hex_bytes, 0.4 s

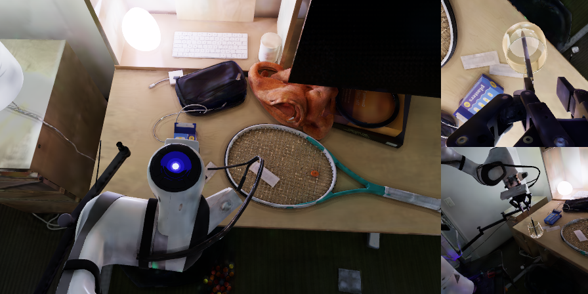R -98 739 192, -10 99 13, -76 1 -66, 32. Camera 967, 0 92 40, 100 0 0

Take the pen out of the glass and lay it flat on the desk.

74E8339ED7D97946A1A20
